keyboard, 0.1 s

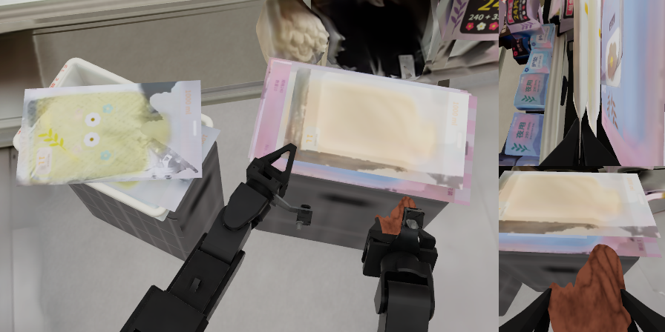R 238 974 277, 11 57 82, 99 0 -14, 55. L 74 1028 436, 58 -1 81, 1 100 1, 2. Camera 1542, 0 93 37, 100 0 0

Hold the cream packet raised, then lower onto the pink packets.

R> x6 L> r4 x2
